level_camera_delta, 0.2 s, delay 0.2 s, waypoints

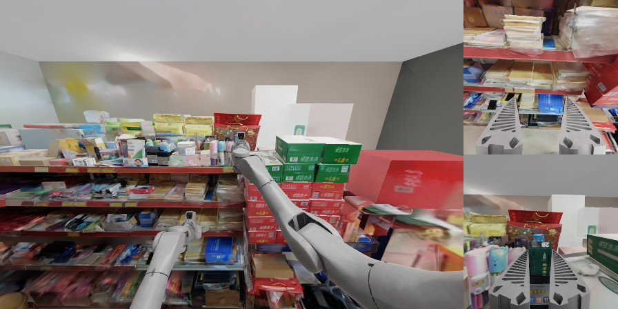R 58 169 845, 6 0 100, 100 1 -6, 54. L -207 658 653, 0 64 77, 100 -3 2, 118. Base. Camera 335, 0 28 96, 100 0 0

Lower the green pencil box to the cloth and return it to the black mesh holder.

R499506500499499499493 L500500500 B500500500
